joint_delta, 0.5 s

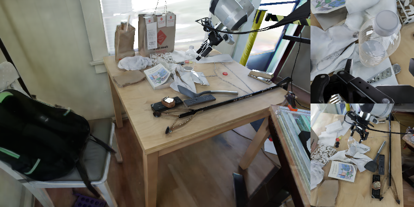R joints -37 39 -18 -103 73 141 70, 528 477 141, -1 57 -82, 100 3 1, 88. Camera -466 484 571, 75 18 -63, 25 -97 2

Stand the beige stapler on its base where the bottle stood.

R453474474469432418342501
